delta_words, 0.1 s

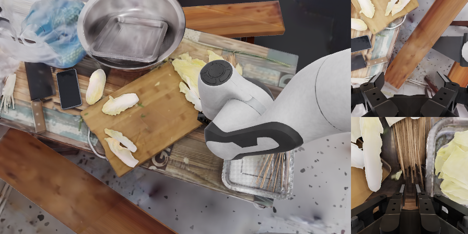R 141 841 297, 17 99 -3, 96 -17 -20, 16. L -372 543 169, -1 100 1, 8 1 -100, 85. Camera 869, 0 93 37, 100 0 0

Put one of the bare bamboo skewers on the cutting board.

R right 2 down 4 away 8 tipnear 1 ccw 3 close 1
